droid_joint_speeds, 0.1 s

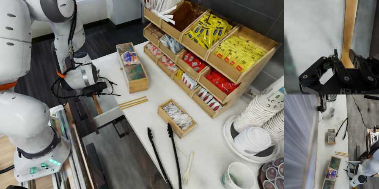R joints 47 41 -2 -139 -37 181 -7, 259 334 -131, 0 -1 -100, -100 2 0, 35. Camera 226 -392 708, 29 55 -78, 88 -47 0

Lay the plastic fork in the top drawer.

[-0.27, -0.50, 0.29, -0.26, 0.05, -0.28, -0.09, 0.61]
